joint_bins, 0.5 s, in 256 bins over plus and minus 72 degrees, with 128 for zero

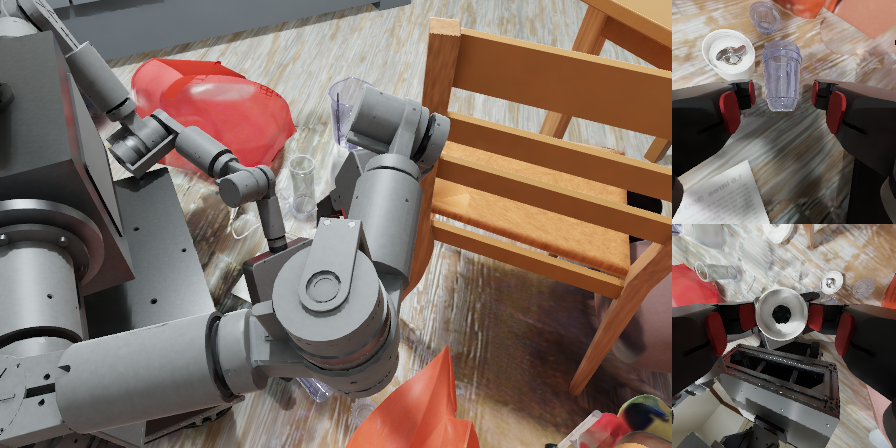R joints 13 73 1 -69 -62 -84 -122, 430 -123 391, -11 38 -92, -10 -92 -38, 59. L joints -111 -110 153 -58 -31 56 13, 339 -151 62, -5 -56 -82, -95 -24 22, 106. Camera 190 -667 1179, 27 60 -76, 91 -41 0

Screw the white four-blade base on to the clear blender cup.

128 128 128 128 128 128 128 115 129 125 124 133 130 127 131 254
